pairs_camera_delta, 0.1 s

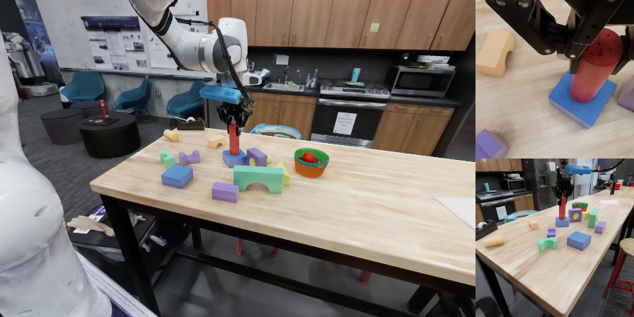R -13 -99 770, 0 84 55, 84 29 -45, 35. Camera 418, 1 -87 -48

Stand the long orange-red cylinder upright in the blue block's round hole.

position x=+7 y=+2 z=+8 rotation rx=-2.0 ry=-0.2 rz=+0.4 grip=-35
